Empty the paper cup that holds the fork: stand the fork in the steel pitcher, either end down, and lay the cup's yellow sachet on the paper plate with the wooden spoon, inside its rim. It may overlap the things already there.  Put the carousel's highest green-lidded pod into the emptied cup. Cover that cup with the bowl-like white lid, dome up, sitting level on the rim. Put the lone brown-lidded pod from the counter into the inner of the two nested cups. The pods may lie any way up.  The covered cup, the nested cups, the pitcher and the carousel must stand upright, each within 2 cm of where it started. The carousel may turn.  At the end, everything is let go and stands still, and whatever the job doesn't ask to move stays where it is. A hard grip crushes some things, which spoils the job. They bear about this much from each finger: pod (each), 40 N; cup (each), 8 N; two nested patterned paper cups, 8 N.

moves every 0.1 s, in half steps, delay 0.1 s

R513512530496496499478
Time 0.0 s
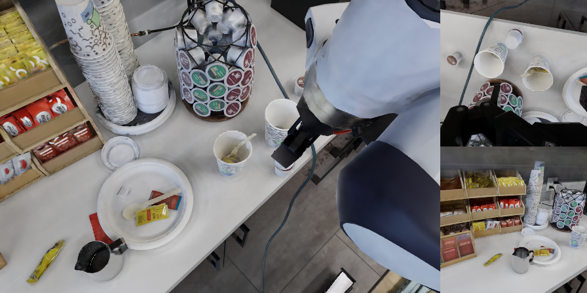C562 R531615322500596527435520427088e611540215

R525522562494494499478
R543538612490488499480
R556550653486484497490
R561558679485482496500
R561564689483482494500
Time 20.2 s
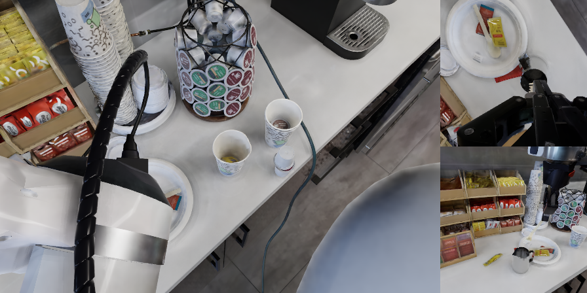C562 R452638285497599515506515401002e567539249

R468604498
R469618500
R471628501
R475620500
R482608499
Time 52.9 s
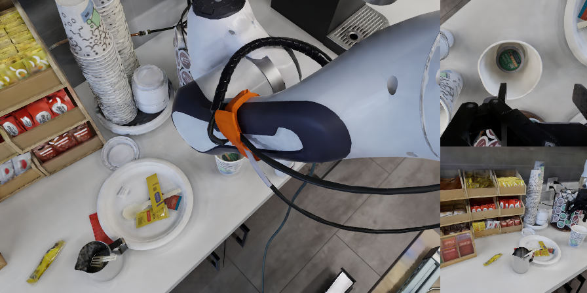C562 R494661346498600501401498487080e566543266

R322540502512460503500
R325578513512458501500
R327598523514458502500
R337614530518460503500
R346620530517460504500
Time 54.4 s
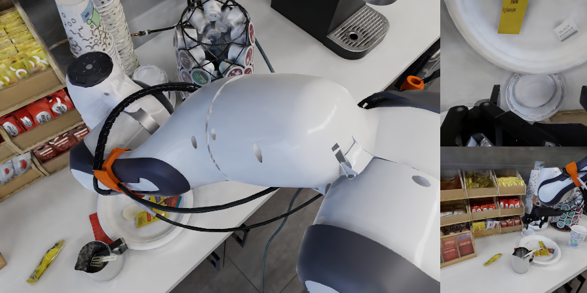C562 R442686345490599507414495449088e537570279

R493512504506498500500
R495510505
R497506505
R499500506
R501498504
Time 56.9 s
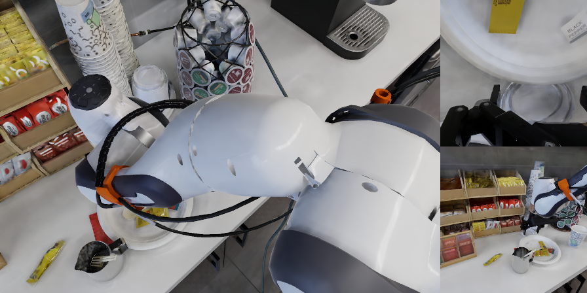C562 R439696346490599510414497449088e533577280

R495504505
R495506503
R497504503
hold
hold
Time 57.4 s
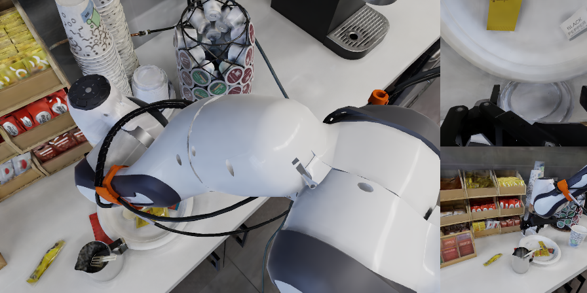C562 R439697346490599510414497449088e532578280

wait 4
R502504499
R503508497
R503516497
R503520495
R503522497
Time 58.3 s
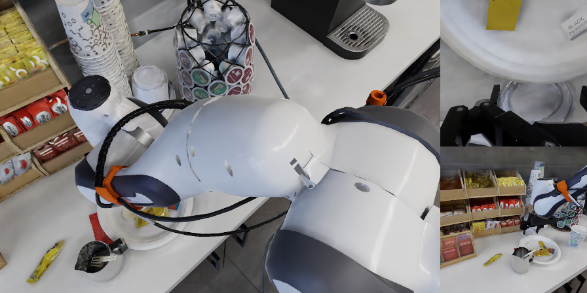C562 R439698346490599510414497449088e532579280

R500524498
R500520500
R498518501
R494512507
R493506511
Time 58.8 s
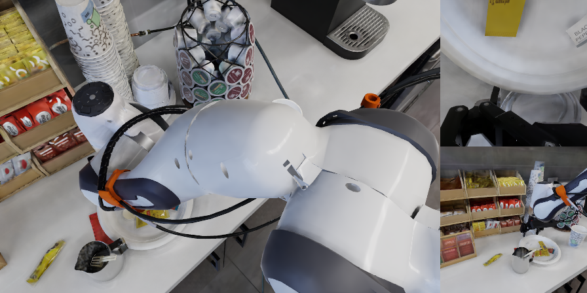C562 R439702346490599510414497449088e531581281

R490502514
R493502513
R494502509
R499502506
hold
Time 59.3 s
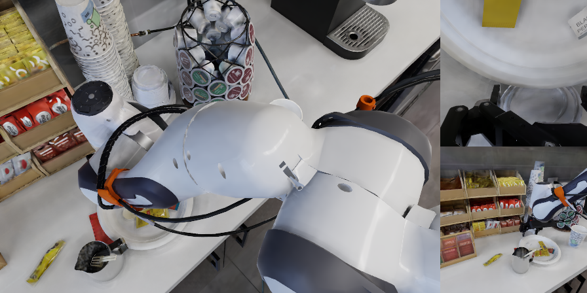C562 R437702348489599511414497450088e531582281

hold
hold
hold
hold
hold
hold
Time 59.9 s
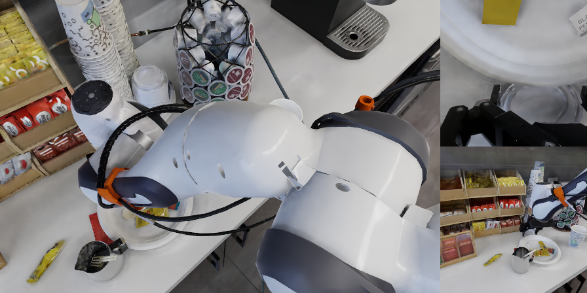C562 R437702348490599511414497450088e531583281

hold
R499500496
R499500496
R497500495500498500488
R497500495500498500488
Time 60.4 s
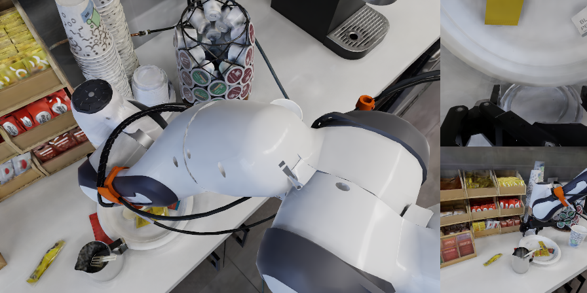C562 R438702348490599511414497450087e531583281

R499500498500498500490
R501502496500498500491
R502502499500498500491
R502502499500500500491
R502502500
R502500500
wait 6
R503498503507500504490
R502496507513500507490
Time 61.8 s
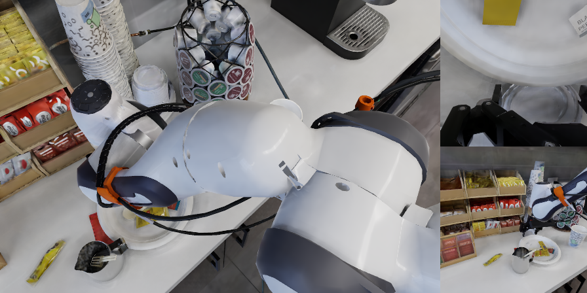C562 R437702348490599511414497449085e531583281

R505492512523500514490
R511488513531502516490
R515484514534504519490
R516478510536504520490
R516470510532504519490
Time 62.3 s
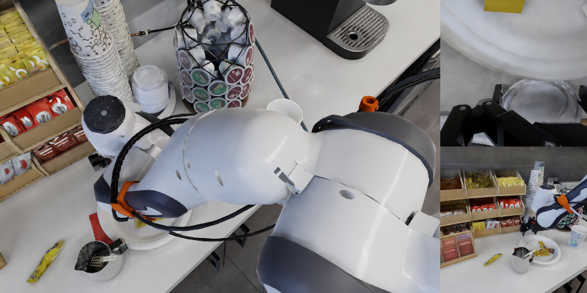C562 R436702351481595524415497447085e530581279

R516462508527506515490
R515450506518506511490
R512436503511506507490
R525396492503508505490
R540364479499512504490
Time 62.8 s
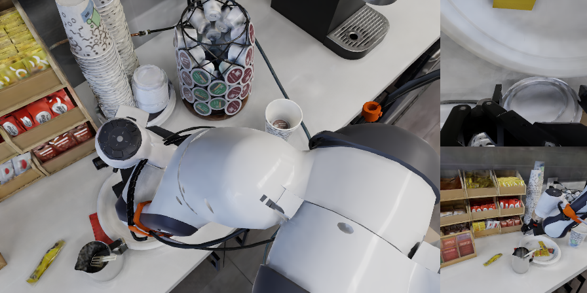C562 R437699353475590536415498447085e529577273

R575344466488524499490
R605338453477536492490
R634350444470544490490
R652364440465550491490
R668392440463552492490
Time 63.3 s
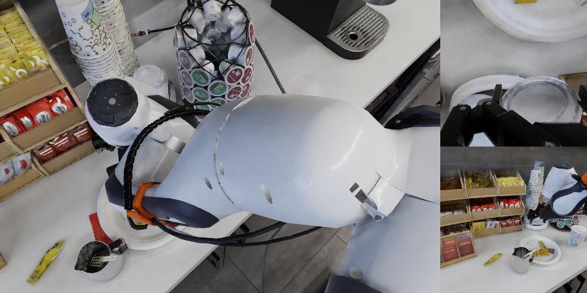C562 R449675351483593532408497460085e541560268

R677414440463552492490
R682440444462552494490
R683458446462552494490
R675480448464550495490
R665496452468546498490
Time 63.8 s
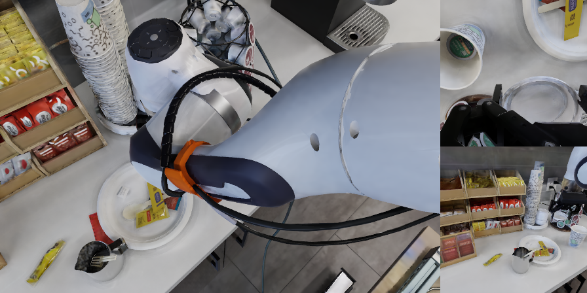C562 R480663345498599513401499489085e559546263

R635510456477536500490
R609520462483526502490
R573518467491518504490
R544512472495512505490
R517500482498508508490
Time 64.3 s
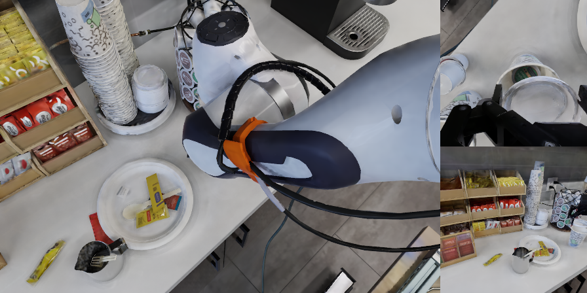C562 R504667340504600501400504505085e568541262

R502492490500508508490
R497486495502508509490
R494486499502508509490
R494486499502508509490
R494486499502508509490
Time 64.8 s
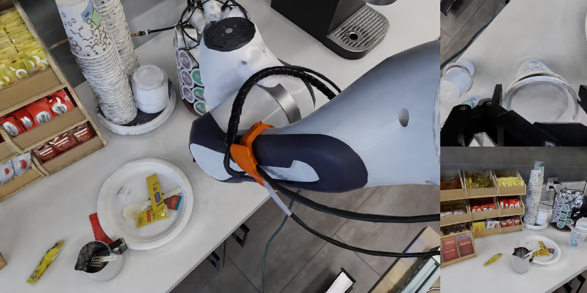C562 R506669338504600500400504505085e569541261

R497488497502506509490
R499490498500504506490
R499494496
R497498497
R496502499
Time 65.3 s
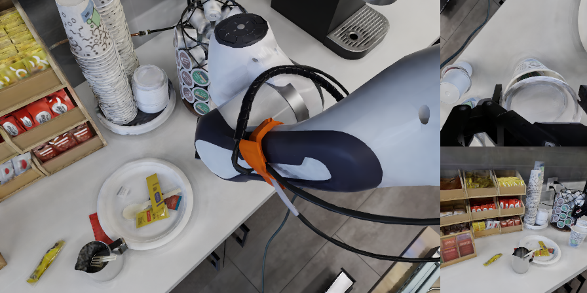C562 R506667338500600500400500509085e571540260

R496504499
R498504501
R499504504
R499502504
R499502504
R499502504
R499502504
R499502504
R497510503
R497516503
R497526505
